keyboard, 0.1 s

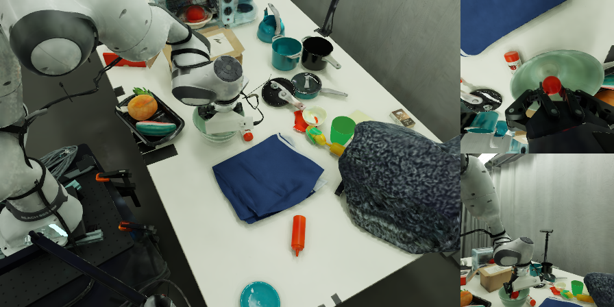R -37 872 769, -9 93 36, -98 -3 -18, 41. Camera 929, 0 81 58, 100 0 0

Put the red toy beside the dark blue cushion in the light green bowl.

> f3 x39
